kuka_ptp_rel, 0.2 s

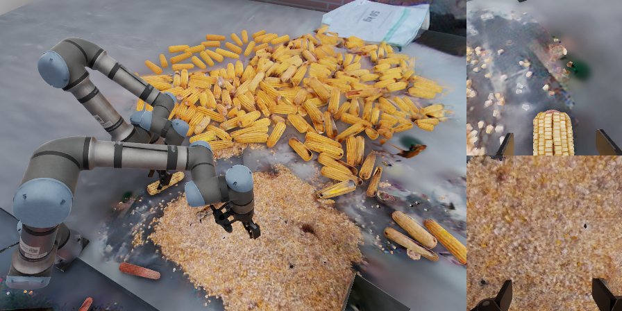R joints -56 -120 -76 -70 92 154, 659 -12 177, 5 7 -100, -86 50 -1, 87. L joints -77 -65 -152 -78 65 -222, 174 89 60, -28 -50 -82, -87 49 0, 87. Camera 833 -496 1114, -28 62 -73, 91 41 0

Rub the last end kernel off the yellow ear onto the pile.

R: GRIP(87.3)
L: PTP_REL {A1 0.04, A2 1.48, A3 1.32, A4 -2.82, A5 0.02, A6 0.04}
L: GRIP(87.6)
